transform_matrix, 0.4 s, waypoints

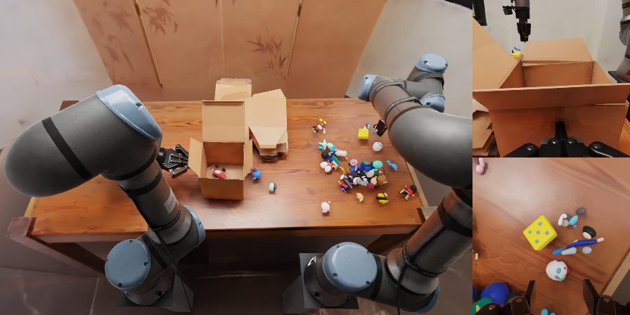R 508 -548 113, -1 0 -100, 52 -86 -1, 55. L 353 143 116, -2 -96 -27, -100 1 4, 0. Camera -159 7 983, 53 0 -85, 1 -100 0
right matrix: 0.855 0.518 -0.006 0.508 0.518 -0.855 0.003 -0.548 -0.003 -0.006 -1.000 0.113; gripper: 0.055
left matrix: 0.033 -0.999 -0.017 0.353 -0.271 0.007 -0.962 0.143 0.962 0.037 -0.271 0.116; gripper: 0.000

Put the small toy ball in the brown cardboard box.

right matrix: 0.880 0.415 0.230 0.499 0.400 -0.910 0.108 -0.556 0.254 -0.003 -0.967 0.047; gripper: 0.054
